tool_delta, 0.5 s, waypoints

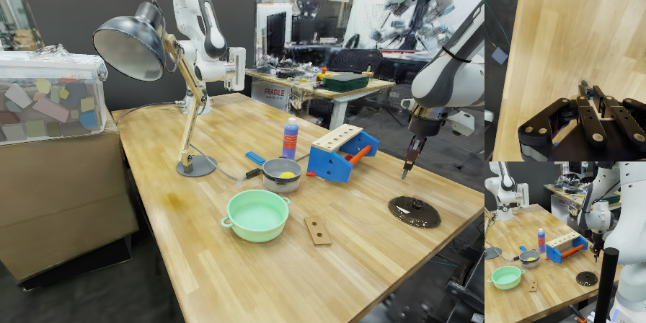R 541 392 654, 0 100 -1, -66 0 -75, 17. Camera 449, 0 50 87, 100 0 0

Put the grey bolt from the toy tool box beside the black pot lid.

R502502499500500500488
